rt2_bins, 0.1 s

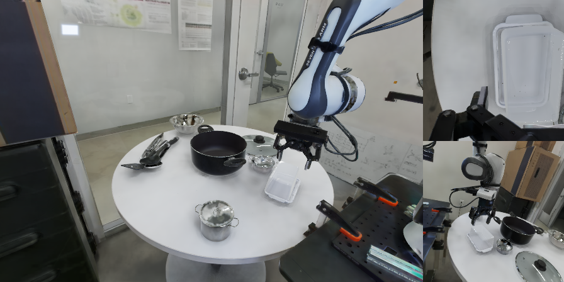R 384 -30 124, 1 0 -100, 93 37 1, 81. Camera 45 542 509, 74 -51 -45, -55 -83 2

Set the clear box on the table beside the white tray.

0 130 129 128 128 128 128 2
